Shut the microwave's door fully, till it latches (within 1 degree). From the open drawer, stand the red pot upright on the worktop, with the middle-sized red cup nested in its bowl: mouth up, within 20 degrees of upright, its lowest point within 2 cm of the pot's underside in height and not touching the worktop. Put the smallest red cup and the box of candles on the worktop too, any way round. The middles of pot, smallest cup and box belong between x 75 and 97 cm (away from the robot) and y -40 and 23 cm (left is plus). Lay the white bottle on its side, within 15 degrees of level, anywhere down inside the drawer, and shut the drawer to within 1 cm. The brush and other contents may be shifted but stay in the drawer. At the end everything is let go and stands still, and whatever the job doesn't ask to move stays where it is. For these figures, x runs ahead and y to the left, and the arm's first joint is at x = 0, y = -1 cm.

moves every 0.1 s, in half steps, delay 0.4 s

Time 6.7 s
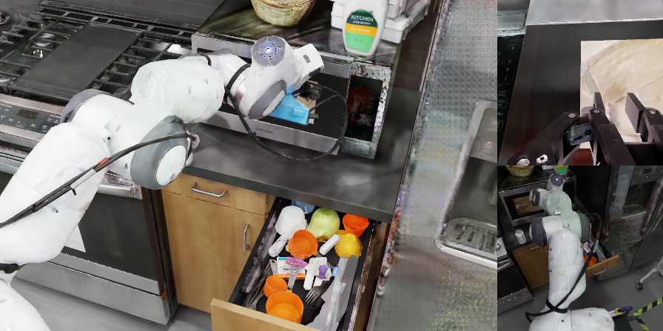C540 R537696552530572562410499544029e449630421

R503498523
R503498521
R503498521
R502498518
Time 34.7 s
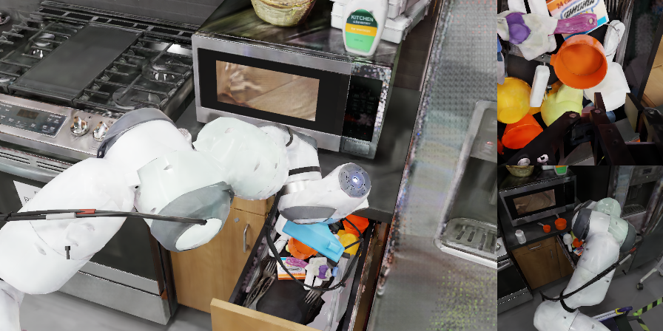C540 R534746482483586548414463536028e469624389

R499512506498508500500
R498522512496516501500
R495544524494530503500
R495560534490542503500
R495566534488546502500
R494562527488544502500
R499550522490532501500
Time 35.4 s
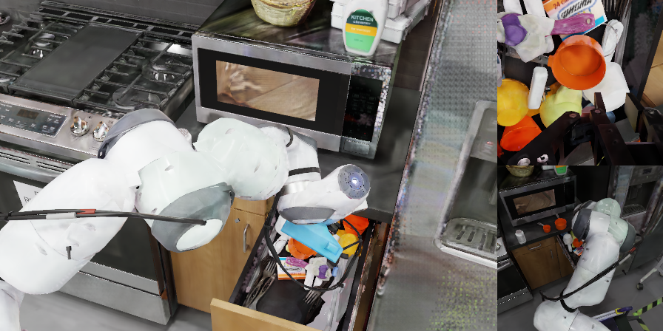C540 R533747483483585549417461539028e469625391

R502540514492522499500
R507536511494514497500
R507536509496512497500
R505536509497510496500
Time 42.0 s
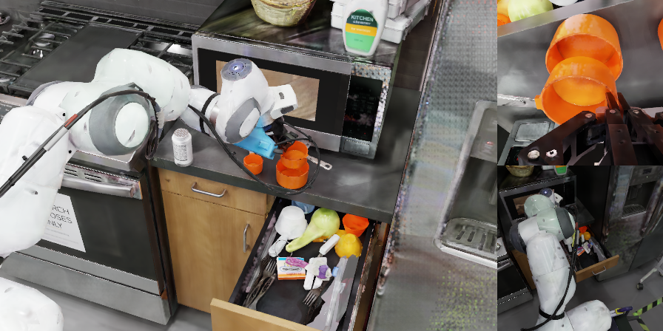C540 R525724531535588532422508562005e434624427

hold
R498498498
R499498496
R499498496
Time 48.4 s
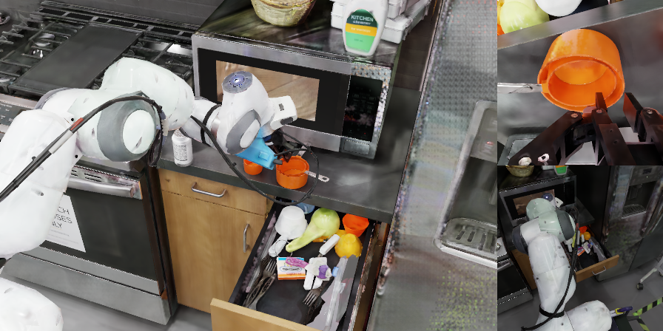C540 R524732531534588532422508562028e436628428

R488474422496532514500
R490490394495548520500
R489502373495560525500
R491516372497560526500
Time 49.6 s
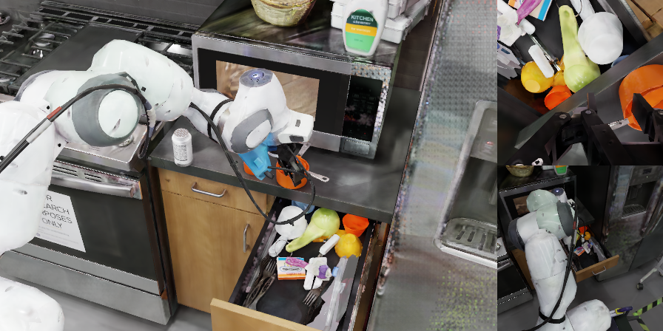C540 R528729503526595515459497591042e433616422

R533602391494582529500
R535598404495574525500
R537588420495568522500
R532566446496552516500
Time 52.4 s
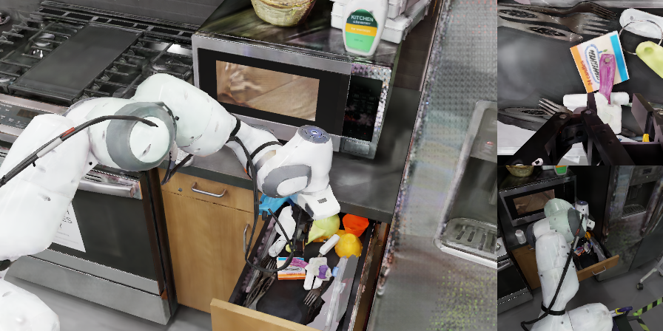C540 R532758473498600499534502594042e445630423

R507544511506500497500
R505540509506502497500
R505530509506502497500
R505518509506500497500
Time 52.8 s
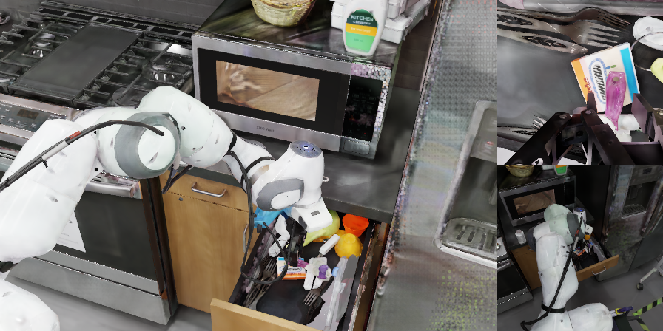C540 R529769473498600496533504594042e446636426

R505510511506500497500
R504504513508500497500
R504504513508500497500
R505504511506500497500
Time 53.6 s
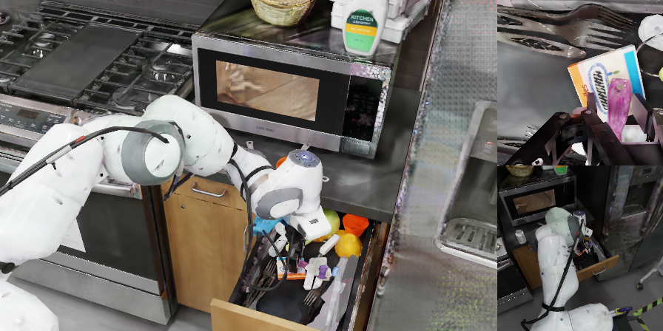C540 R530775473499600498533502594042e447640426

hold
hold
hold
hold
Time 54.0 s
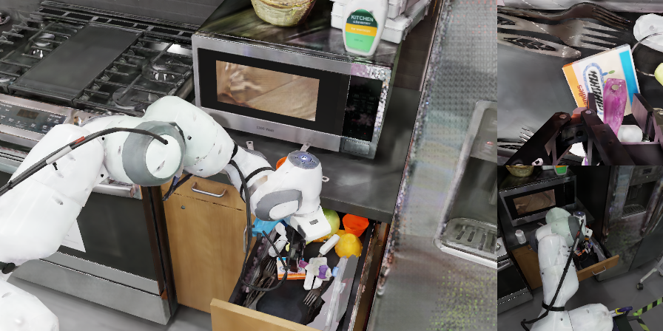C540 R530775474500600499533501594042e447640426

R498498500500500502460
R498498500500500502460
R498498500500500502461
R498498500500500502471
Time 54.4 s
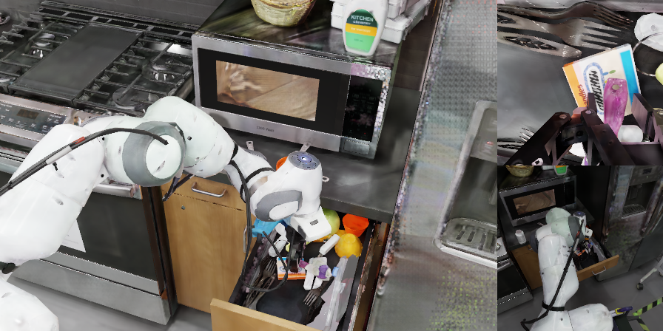C540 R530775474500600499533501595042e448640426

R498498500500500502477
R498498500500500502477
R498498500500500502477
hold
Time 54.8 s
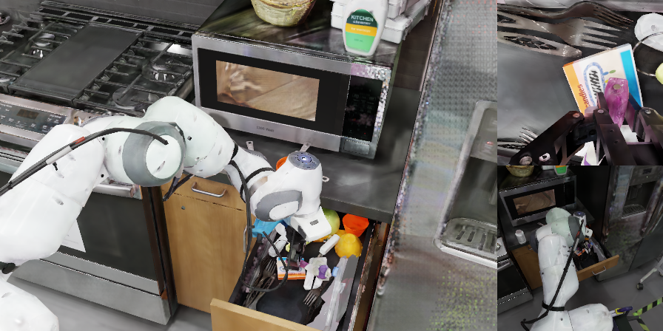C540 R530775474500600499533501595023e448640426

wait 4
R497480496
R495462493
R485448474500502500490
R474440454500504498490
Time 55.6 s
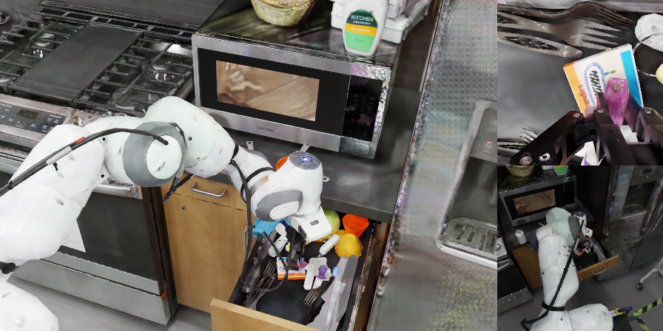C540 R530775474499600499533501595023e448640426

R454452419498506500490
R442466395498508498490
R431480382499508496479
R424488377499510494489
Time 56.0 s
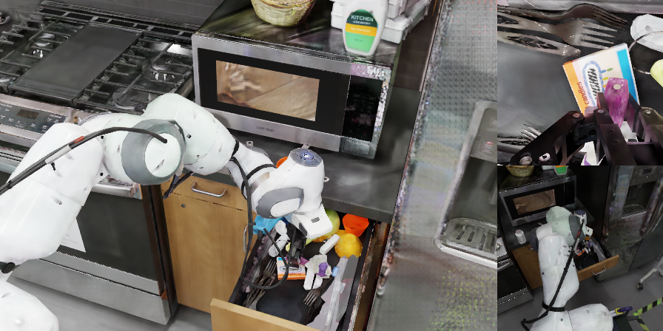C540 R530772474499600500533500594023e447637425

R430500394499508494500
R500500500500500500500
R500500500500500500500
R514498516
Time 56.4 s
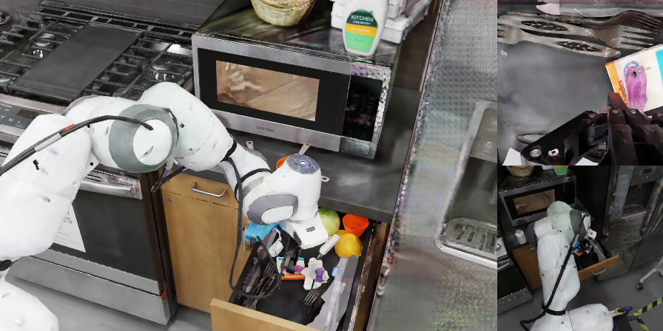C540 R524769461497600500537501593000e446628422

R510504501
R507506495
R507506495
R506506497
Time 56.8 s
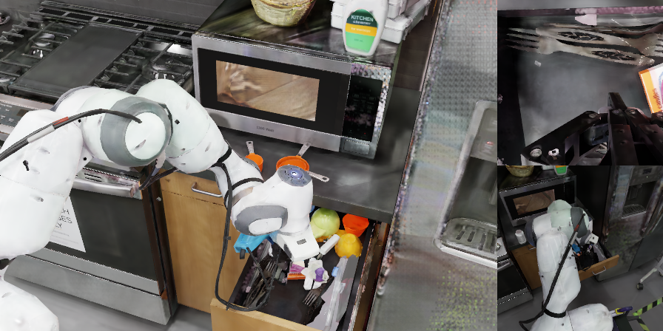C540 R520769455496600500538501593000e444623420

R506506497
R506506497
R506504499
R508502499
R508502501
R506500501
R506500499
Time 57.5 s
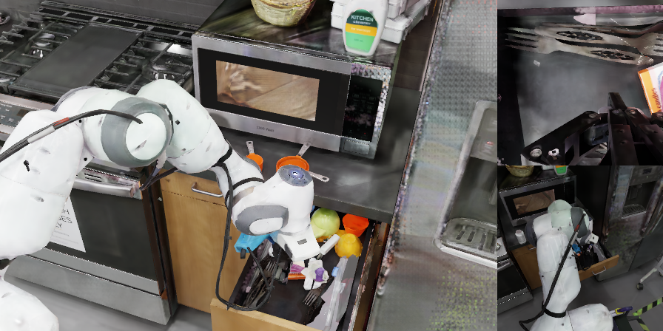C540 R520769455496600500538501592000e444623420

R504500499
R504500499
R502500498
hold
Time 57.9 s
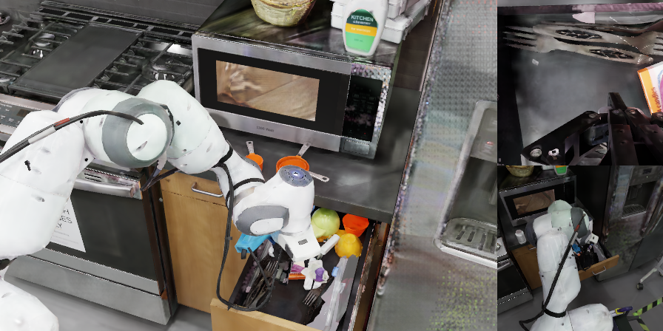C540 R520769455496600500538501593000e445624420

hold
hold
hold
R506488517498492498540
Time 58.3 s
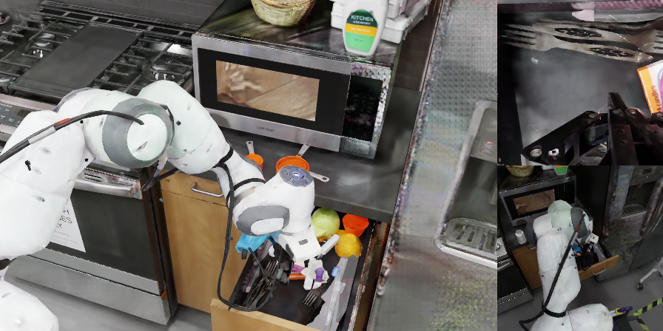C540 R521769455497600500538501592000e445624420

R512478534498484498540
R520464561501472496539
R523454582501462496529
R520464577498462500520
R515478565498466502511
R510508542497476504500
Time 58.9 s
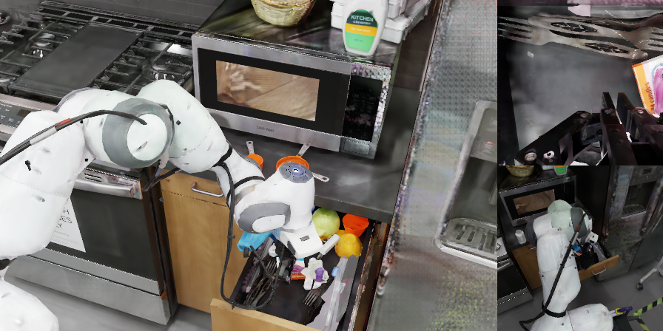C540 R523768457499600499534501594017e444624421

R509534525497484504500
R504550515497488504500
R503558508499490504500
R501556508501492504500
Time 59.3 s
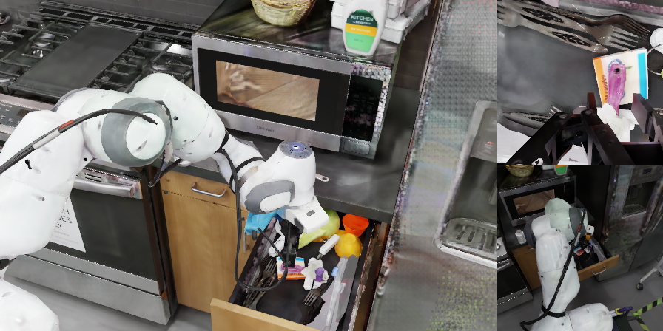C540 R527762469502600500519500598042e444626422

R501552508503494504500
R501546506503494504500
R497542506505494505500
R497528508506494503500
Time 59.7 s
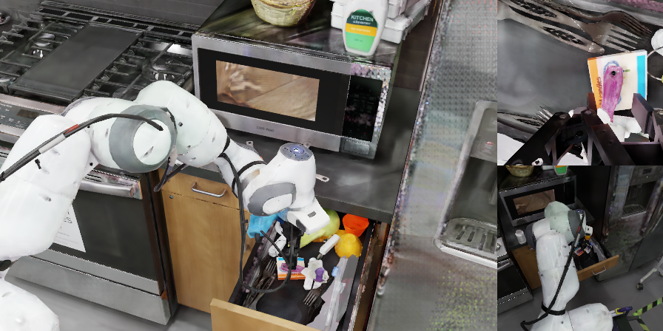C540 R527768470502600497517502599042e445630424

R497516510506496503500
R498506512506496503500
R498502512506496503500
R497502510506496503500
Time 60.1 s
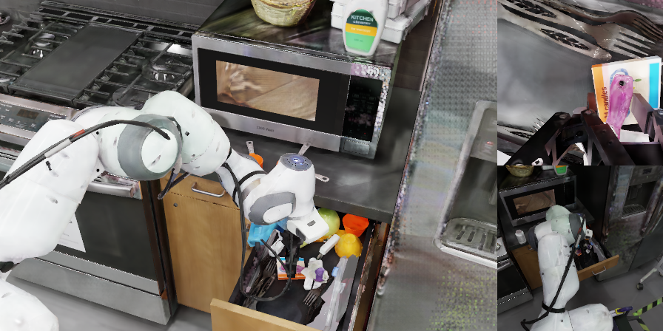C540 R527775469502600496516503599042e447635425

R497504510506496503500
R497502508506496503500
R499502506
R499502504
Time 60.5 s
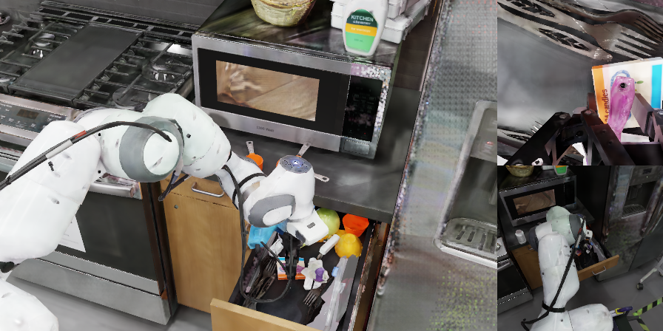C540 R527776469502600497516503599042e447636425

hold
hold
hold
hold
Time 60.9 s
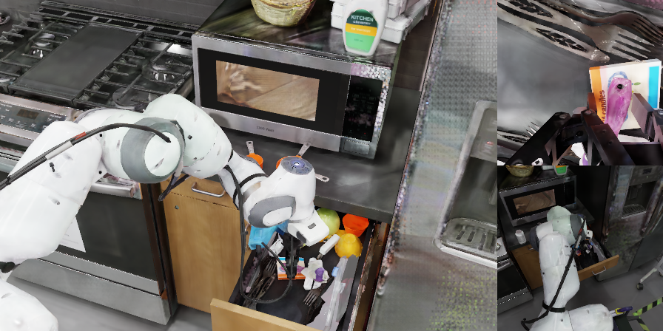C540 R527776470501600499514501599042e448636425

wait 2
R498500500500500500460
R498500498500500500460
R499502496498500502462
R497502492498502502471
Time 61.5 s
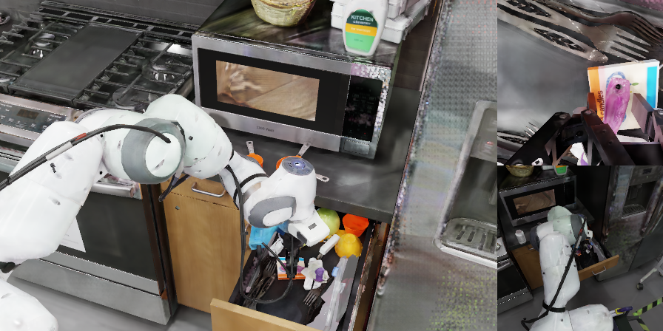C540 R527776470501600499514501599042e448636424

R497502490498502502476
R497502490498502502476
R497502490498502502476
R497502490
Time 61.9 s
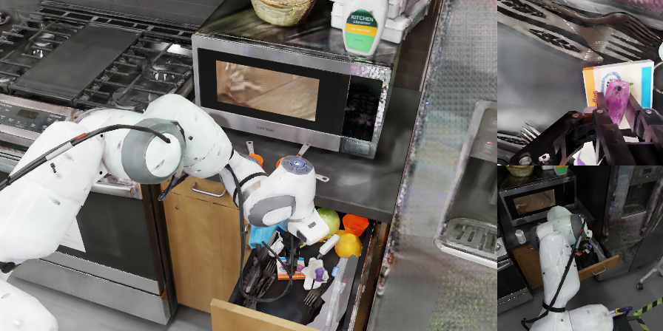C540 R527776471501600500514500599024e448636424

R497502490
R497502490
R498484488
R496464485
R491444475
R484426468498506502490
R467426445500516502490
R449432427500526502490
R436450409502536502490
R431464400502542500490
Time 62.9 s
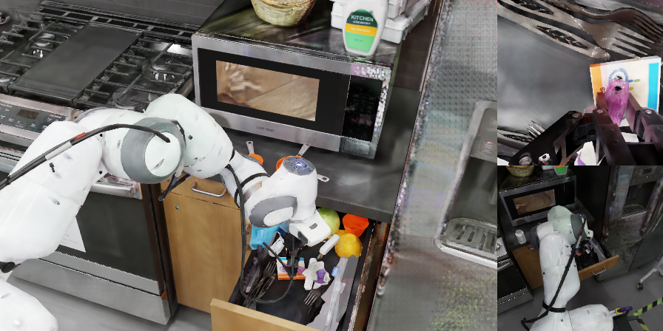C540 R527775469501600499515501599024e448635424

R437484415502536498490
R447496430501528496490
R461510456501518494490
R471520476503510494490
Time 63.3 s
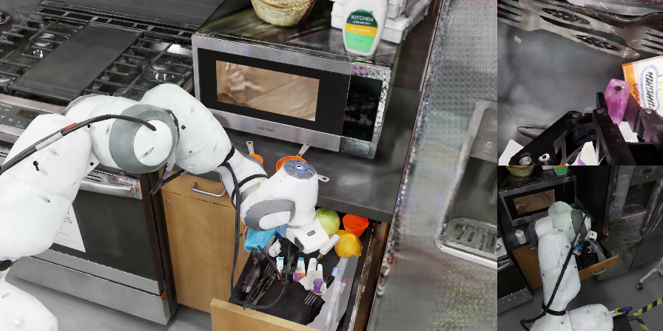C540 R522770456498600499529502596024e446626421

R481522493503506494490
R490524501504504497490
R499514506504502497490
R505504509504502497490
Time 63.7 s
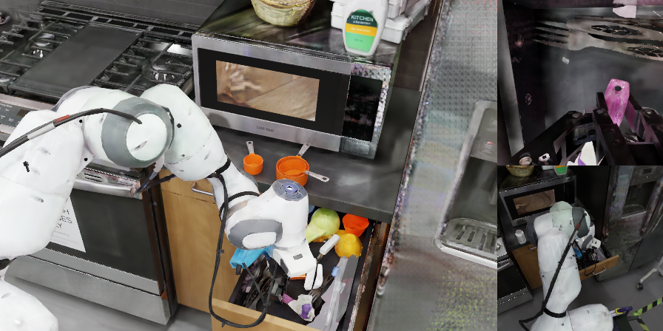C540 R517773445497600498538503592024e445623419

R508494513505500495490
R510488517505500495490
R507486519505500495490
R508486517505500495490
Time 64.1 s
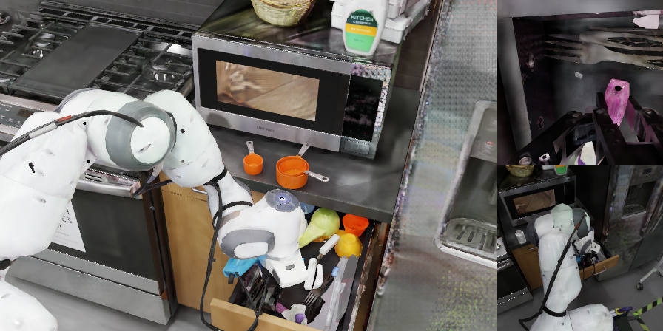C540 R514778443497600497540504592024e446624420

R506488515
R502488512
R501488508
R499490504
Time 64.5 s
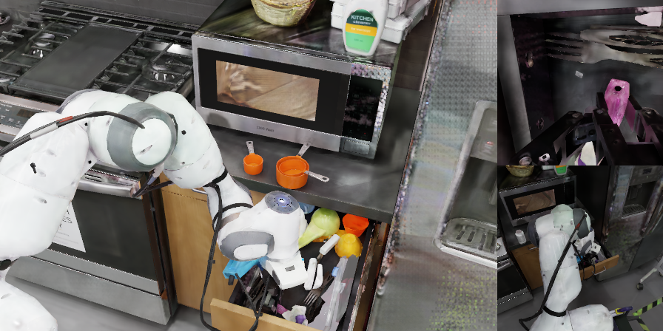C540 R515778443499600498540503591024e446625420

R498494500
R496498497
R497502496
R495502495
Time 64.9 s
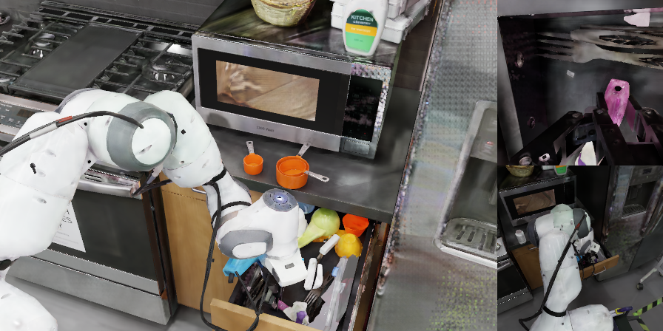C540 R515777445500600499540501592024e446624420

R495502495500500502516
R497500496500500502516
R498500498500498502516
R498498500500498502509
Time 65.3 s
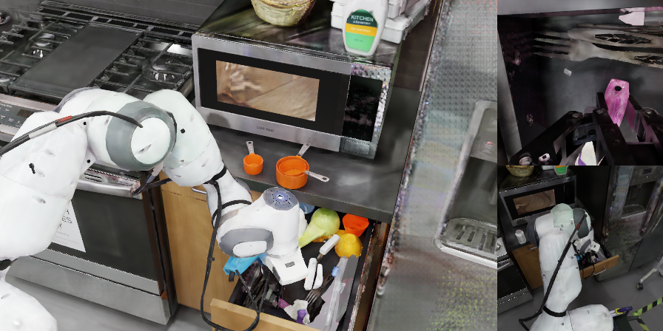C540 R515777446500600499540500591024e446624420

hold
hold
hold
hold
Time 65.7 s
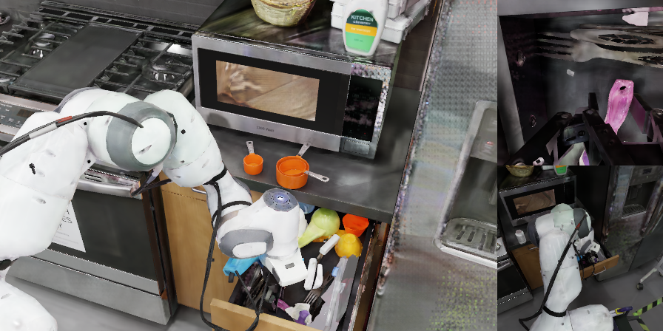C540 R515777445500600499541501591039e446624419

hold
hold
hold
hold
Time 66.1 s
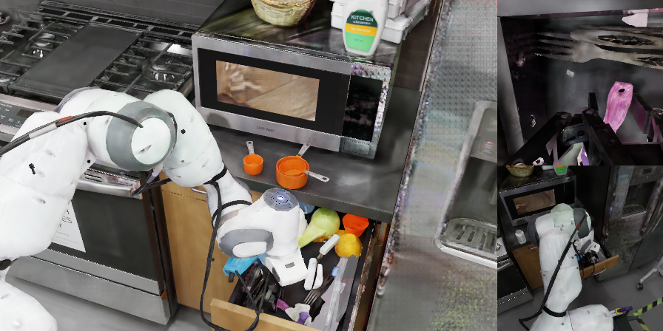C540 R515777445499600499540501592040e446624419

R502480498500500500540
R502460498500500500540
R504428503500500500537
R505404505498500498528
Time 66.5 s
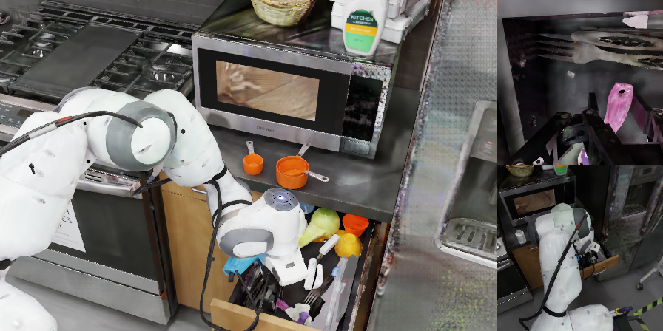C540 R515777445499600499540501592040e446623419

R515402526498490498518
R520412547496480497509
R537438584496466497500
R558460611496454497500
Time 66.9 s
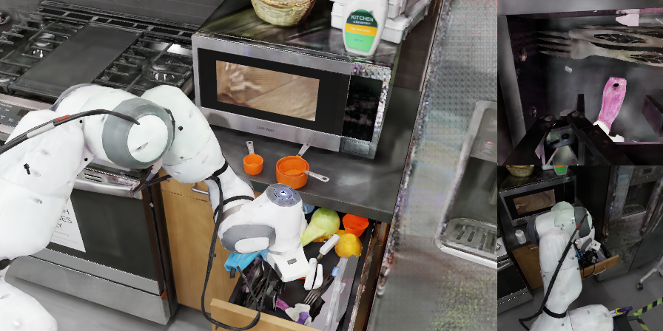C540 R516772446499600501540500592066e445620418

R571480619496450497500
R575496617496452497500
R566514594496462497500
R557524572496472497500
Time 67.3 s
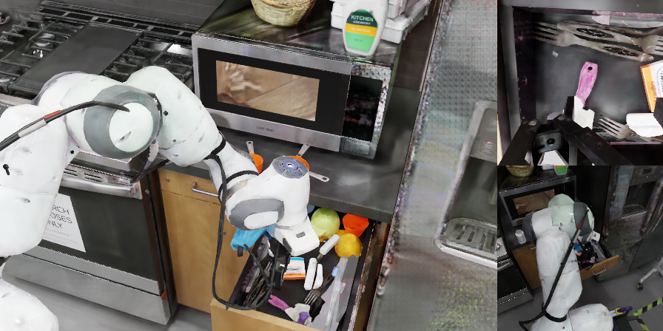C540 R520757455498600501525499597080e442615415

R542528546496482497500
R530528528496490497500
R520524519496494497500
R514520514
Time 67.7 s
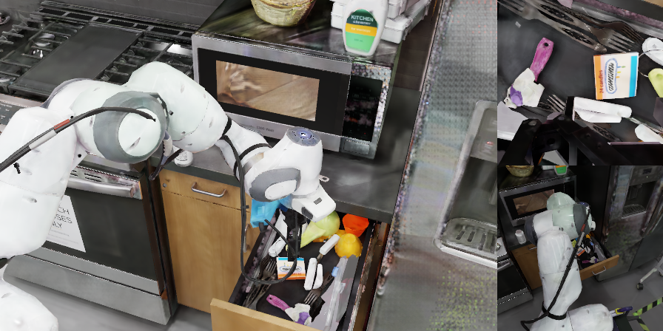C540 R527752469498600501505499600080e444619418

R511518512
R511516512
R509516509
R507514507
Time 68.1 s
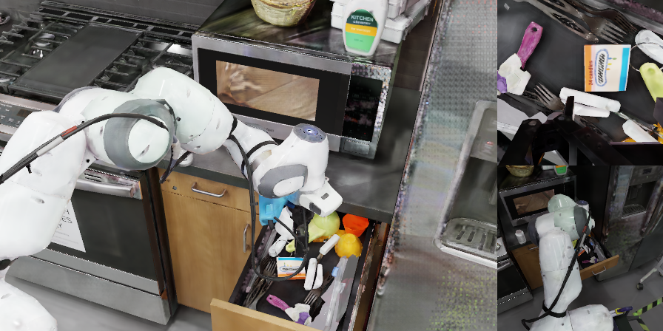C540 R529754471498600501502499600080e446623419

R503508504
hold
hold
R498494500
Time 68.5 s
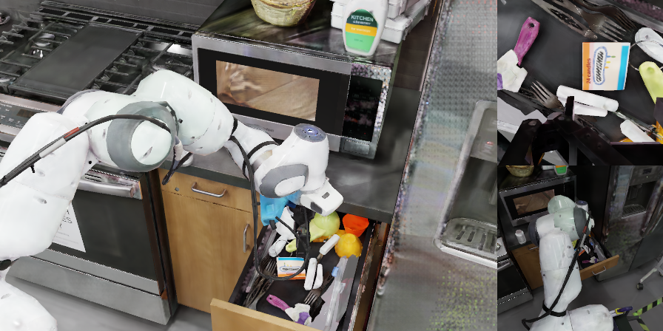C540 R530755472499600500500500600080e446625420

R498496498
R496496497
R496496497
R496496497
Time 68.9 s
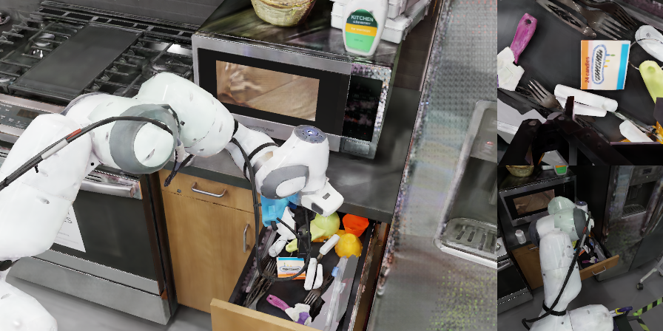C540 R531756473499600500499500600080e447626420

R496496497
R496496497
R496496497
R496496497
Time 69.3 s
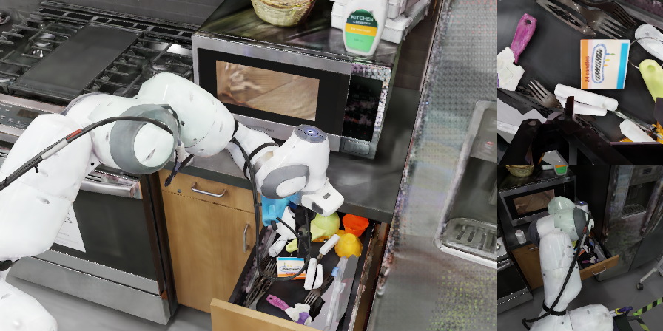C540 R531756473499600500500500600080e447626420

R496496497
R496498497
R496500497
R496500497
R496500497
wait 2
